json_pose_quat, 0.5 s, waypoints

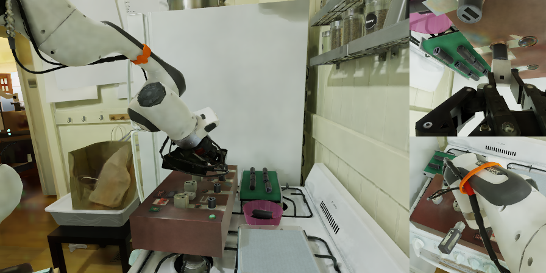R 604 142 177, 65 36 -67, -51 86 -4, 23. Camera 278 -530 420, 38 90 -20, 92 -39 -4
{"arm": {"position": [0.604, 0.142, 0.177], "rotation": [0.393, -0.250, 0.880, 0.091], "gripper": 0.023}}

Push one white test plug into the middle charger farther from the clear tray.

{"arm": {"position": [0.605, 0.141, 0.175], "rotation": [0.391, -0.249, 0.882, 0.088], "gripper": 0.000}}
